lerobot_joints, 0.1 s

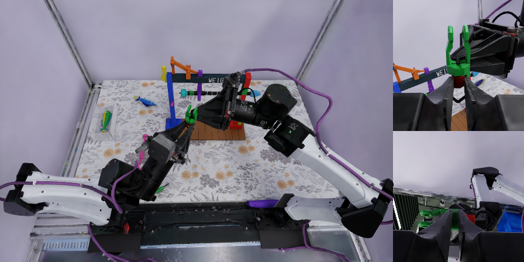R joints 45 65 69 2 -32 89, 156 22 468, 22 97 10, 10 8 -99, 10. L joints -92 53 45 47 -48 39, 130 42 451, 72 -54 43, -55 -83 -13, 14. Camera -199 42 899, 57 -4 -82, -3 -100 2
{"right_j1.pos": 44.8, "right_j2.pos": 64.6, "right_j3.pos": 69.4, "right_j4.pos": 1.9, "right_j5.pos": -31.9, "right_j6.pos": 89.4, "right_grip.pos": 11, "left_j1.pos": -91.9, "left_j2.pos": 52.8, "left_j3.pos": 45.2, "left_j4.pos": 46.7, "left_j5.pos": -47.8, "left_j6.pos": 39.2, "left_grip.pos": 16}

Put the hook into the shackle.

{"right_j1.pos": 45.4, "right_j2.pos": 64.9, "right_j3.pos": 69.3, "right_j4.pos": 2.0, "right_j5.pos": -31.3, "right_j6.pos": 87.8, "right_grip.pos": 0, "left_j1.pos": -91.8, "left_j2.pos": 52.6, "left_j3.pos": 43.1, "left_j4.pos": 50.1, "left_j5.pos": -45.7, "left_j6.pos": 41.5, "left_grip.pos": 0}
